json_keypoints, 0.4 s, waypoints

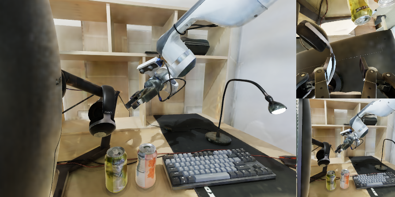R 582 373 235, -44 74 -51, -90 -41 18, 55. Camera 126 381 338, 97 -16 -16, -16 -99 0
{"arm": {"points": [634.5, 284.7, 296.0, 615.5, 388.6, 227.6, 547.9, 357.9, 241.6]}}

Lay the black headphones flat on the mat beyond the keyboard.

{"arm": {"points": [653.1, 320.7, 280.6, 635.8, 435.8, 233.0, 568.0, 408.6, 251.7]}}
